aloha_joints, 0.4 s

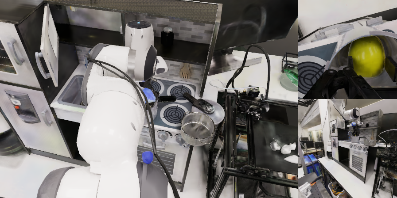R joints 17 25 -13 -83 6 106 21, 675 87 579, 0 1 -100, 33 94 1, 54. Camera 51 -51 1294, 68 12 -73, 17 -99 0
[0.300, 0.430, -0.224, -1.448, 0.104, 1.856, 0.374, 0.61]

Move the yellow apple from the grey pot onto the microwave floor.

[0.306, 0.419, -0.227, -1.464, 0.092, 1.860, 0.381, 0.57]
